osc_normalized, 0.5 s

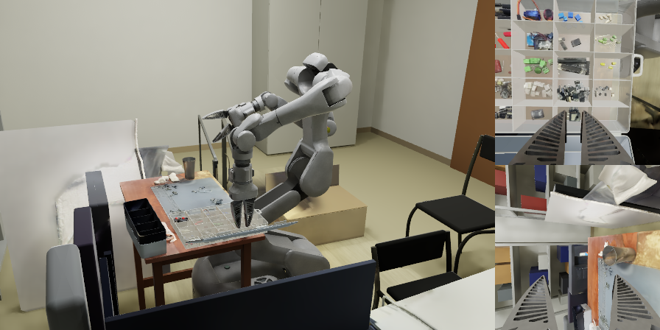R 431 -244 241, 93 1 -38, -38 -3 -93, 119. L 473 372 39, -1 0 -100, -100 -7 1, 26. Camera 949 1755 809, -32 -88 -34, -94 34 0

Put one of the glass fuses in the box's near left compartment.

[0.000, 0.000, 0.000, 0.000, 0.000, 0.000, -0.98, 0.069, -0.092, 0.247, -0.017, -0.002, 0.061, 0.57]
